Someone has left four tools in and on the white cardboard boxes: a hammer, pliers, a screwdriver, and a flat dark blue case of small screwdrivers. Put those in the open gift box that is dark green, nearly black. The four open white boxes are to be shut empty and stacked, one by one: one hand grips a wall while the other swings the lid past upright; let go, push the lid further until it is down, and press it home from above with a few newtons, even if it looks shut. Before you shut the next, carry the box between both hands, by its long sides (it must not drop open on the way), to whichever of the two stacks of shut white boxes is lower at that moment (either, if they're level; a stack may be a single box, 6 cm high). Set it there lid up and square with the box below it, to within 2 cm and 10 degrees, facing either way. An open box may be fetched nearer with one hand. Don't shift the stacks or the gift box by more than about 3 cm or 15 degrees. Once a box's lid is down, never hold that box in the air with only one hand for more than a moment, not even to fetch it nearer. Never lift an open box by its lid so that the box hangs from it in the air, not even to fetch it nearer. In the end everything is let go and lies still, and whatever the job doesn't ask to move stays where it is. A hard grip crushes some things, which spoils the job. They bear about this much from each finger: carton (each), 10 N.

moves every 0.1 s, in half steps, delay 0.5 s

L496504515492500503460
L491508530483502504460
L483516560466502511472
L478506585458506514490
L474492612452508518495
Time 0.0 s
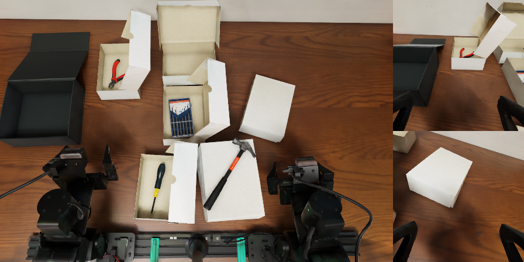C571 R569665286509548588596471506091 L438658294496530595600502503091

L470486627450510522500
L466482639451510524500
L460484641451510524500
L458484645452508525500
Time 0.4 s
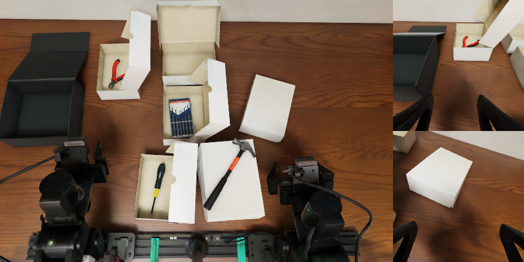C571 R569665286509548588596471506091 L435665300495545589600505503044

L455488644451508528500
L473490646452510530500
L493494647453512527500
L520496641459512525500
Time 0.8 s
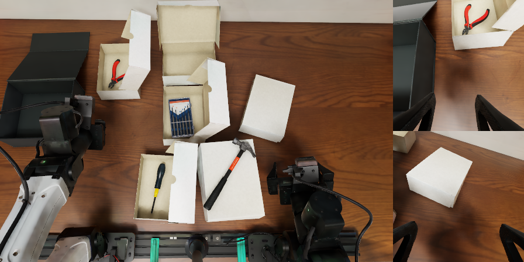C571 R569665286509548588596471506091 L432671317494577564599512494042

L540500635464514522500
L538498607476510518500
L531498588488508515500
L513490554498502511500
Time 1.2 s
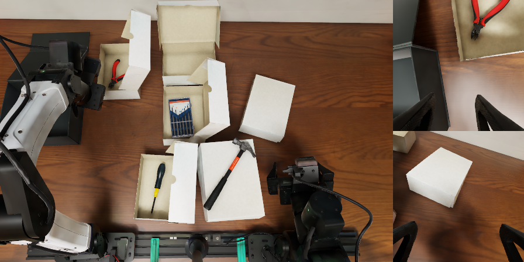C571 R569665286509548588596471506091 L428674337488595530597517483042

L500488539507500507500
L496486522509498506500
L496488515506498506500
L496488512506498506500
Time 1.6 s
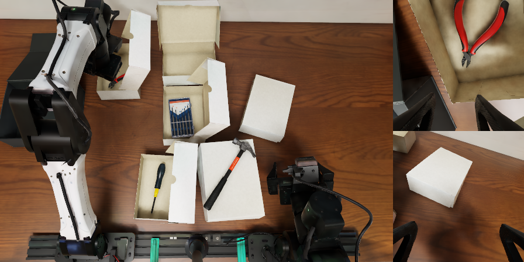C571 R569665286509548588596471506091 L435677354482598504594518470042

L497492514506498506500
L498498508
L500498507
L502500503
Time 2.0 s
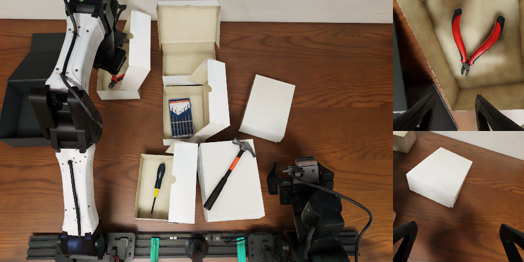C571 R569665286509548588596471506091 L436677359480598503593520468042

hold
hold
hold
hold
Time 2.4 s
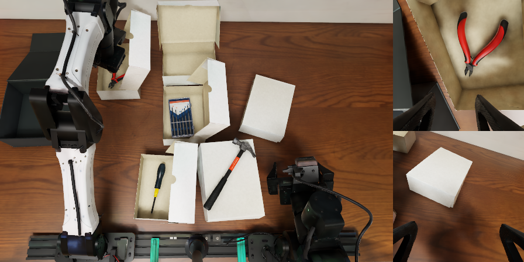C571 R569665286509548588596471506091 L435676360478597504593522469042

hold
L501516502
L501530502
L503562493496496498500
L503582483492494498500
L505576482494494499500
L505568482494496499500
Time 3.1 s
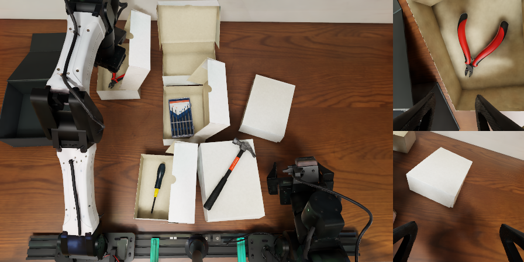C571 R569665286509548588596471506091 L435676361477597506592523470042

L504554481494498499500
L500544483
L500536483494498499500
L500530483494500499500
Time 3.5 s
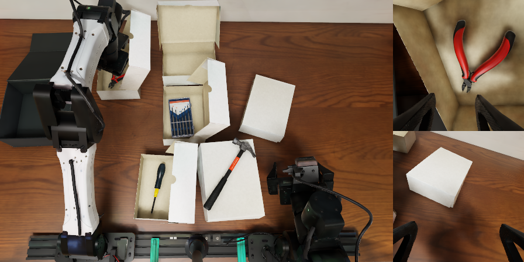C571 R569665286509548588596471506091 L435685362477597507593524472042

L500530483494500499500
L500530483493500497500
L500530483492498498500
L500530483492498498500
